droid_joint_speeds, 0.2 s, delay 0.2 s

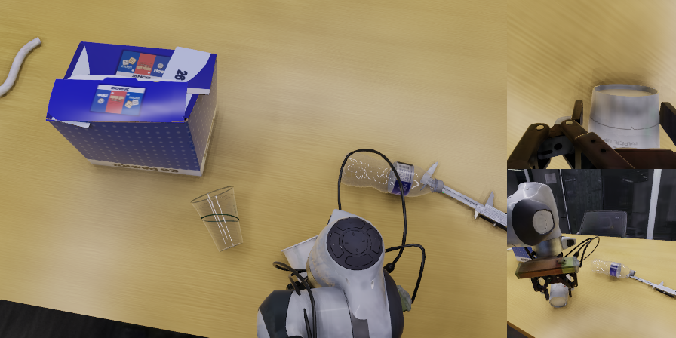R joints 13 -9 5 -159 -1 149 -17, 357 117 34, -3 -2 -100, -58 81 1, 76. Camera 219 216 989, 33 7 -94, 21 -98 0

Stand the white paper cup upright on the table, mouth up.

[0.03, 0.25, 0.04, 0.30, -0.03, -0.03, 0.12, 0.15]
